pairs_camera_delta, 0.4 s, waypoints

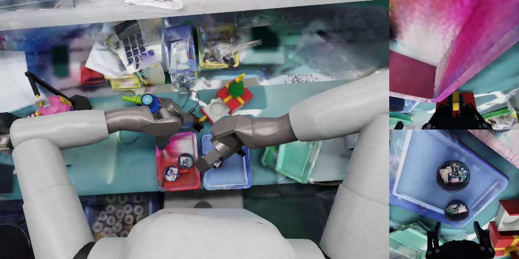R 152 53 789, 25 11 96, -57 -79 24, 69. L 20 -32 855, 36 0 93, -61 -76 23, 12. Camera 855, -4 -27 -96

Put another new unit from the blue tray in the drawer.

R: position x=+1 y=+3 z=+4 rotation rx=-0.6 ry=+0.0 rz=-0.1 grip=+1 | L: position x=-7 y=+6 z=+5 rotation rx=-0.9 ry=-1.1 rz=+0.4 grip=-12
